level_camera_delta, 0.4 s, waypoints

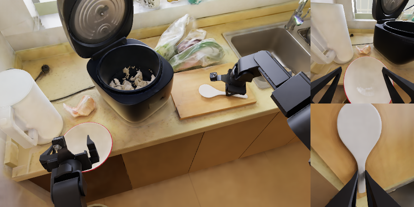R 302 736 551, -8 99 12, 15 -11 98, 16. L -253 626 278, -26 34 90, 96 1 28, 99. Camera 773, 0 83 56, 100 0 0

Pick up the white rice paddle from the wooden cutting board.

R496501469501538511497 L500500500500500500499
